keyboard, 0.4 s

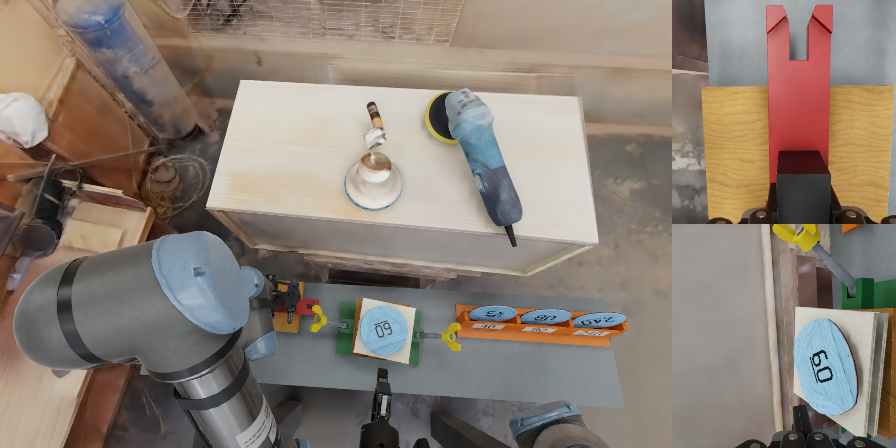R 74 847 -38, 13 50 85, -8 86 -50, 0. L -217 1038 146, 0 100 0, -7 0 -100, 32. Camera 1770, -3 94 35, 100 3 0

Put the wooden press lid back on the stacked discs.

L> r4 x32
